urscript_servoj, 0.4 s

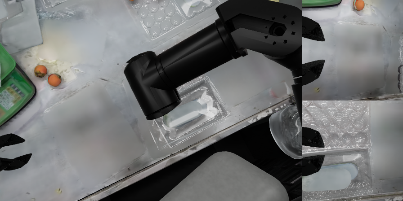R joints -104 -10 119 -102 98 -76 -9, 368 -113 120, 1 -25 -97, -100 -2 -1, 16. L joints -14 83 -29 -104 22 15 -63, 382 366 142, 6 -45 -89, -99 -13 0, 42. Camera 201 32 1025, 18 -8 -98, -40 -92 0
servoj([-1.8107, -0.1784, 2.0728, -1.7778, 1.7047, -1.3281, -0.1499]) # right
rq_move(210) # right
servoj([-0.2396, 1.4452, -0.4977, -1.8084, 0.3773, 0.2596, -1.0909]) # left
rq_move(140) # left

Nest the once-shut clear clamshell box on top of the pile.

servoj([-1.8512, -0.1721, 2.1247, -1.8445, 1.7957, -1.2797, -0.2188]) # right
rq_move(255) # right
rq_move(138) # left
